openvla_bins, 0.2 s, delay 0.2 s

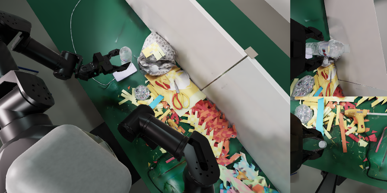R -41 182 878, 0 22 98, -67 73 -16, 34. L -104 -224 856, 78 -44 46, 50 86 -4, 64. Camera 940, 0 -24 -97

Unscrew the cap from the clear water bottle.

128 129 131 128 128 128 0 118 108 133 122 128 107 63
